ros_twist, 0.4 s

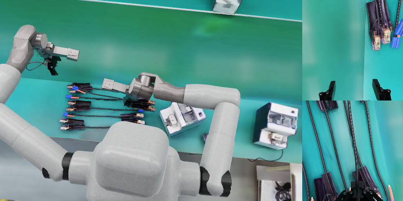R 341 103 77, 9 33 -94, 98 -18 2, 5. L 466 455 110, 0 0 -100, -100 -1 0, 69. Camera -16 -40 1217, 31 2 -95, 10 -99 1

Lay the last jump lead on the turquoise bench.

right_twist: {linear: {x: -0.119, y: 0.048, z: -0.004}, angular: {x: 0.00, y: -0.02, z: 0.11}}
right_gripper: {position: 0.000}
left_twist: {linear: {x: 0.000, y: 0.000, z: 0.000}, angular: {x: 0.00, y: 0.00, z: 0.00}}
left_gripper: {position: 0.070}
